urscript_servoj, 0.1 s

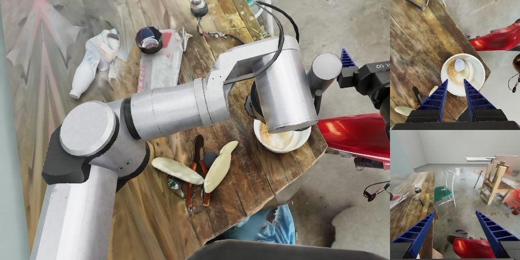R joints -25 -15 -9 -128 -16 71 -87, 542 -230 191, 96 12 -27, 13 -99 1, 103. L joints -97 27 -66 -82 73 89 28, 436 -45 92, 31 -5 -95, -26 -96 -4, 41. Camera 144 -2 714, 38 20 -90, 8 -98 -18
servoj([-0.4304, -0.2684, -0.1563, -2.2419, -0.2844, 1.2323, -1.5137]) # right
rq_move(0) # right
servoj([-1.6883, 0.4662, -1.1492, -1.4274, 1.2690, 1.5520, 0.4868]) # left
rq_move(155) # left

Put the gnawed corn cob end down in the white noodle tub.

servoj([-1.6940, 0.4934, -1.1624, -1.5038, 1.3185, 1.6382, 0.4872]) # left
rq_move(137) # left
